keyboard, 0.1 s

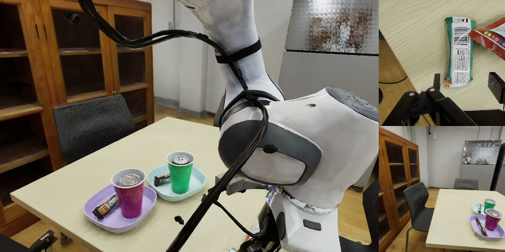R 142 395 308, -13 97 19, 84 0 55, 64. Camera 481, 1 36 93, 100 -2 0

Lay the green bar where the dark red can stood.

-
